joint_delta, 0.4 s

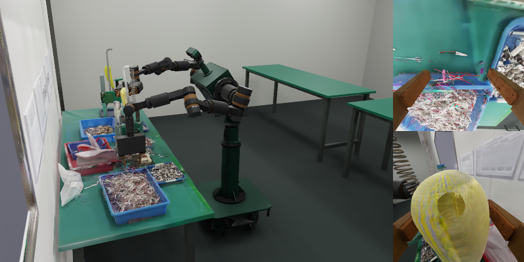R joints 40 118 126 13 -121 -32 93, 750 249 391, 38 92 -7, 91 -38 -15, 61. L joints -53 67 45 -51 -126 75 67, 757 463 85, 0 5 -100, -99 -12 -1, 72. Base. Camera 952 2086 845, -30 -89 -34, -95 32 0

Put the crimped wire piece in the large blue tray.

R500500500500500500500499 L511505502510492496470500
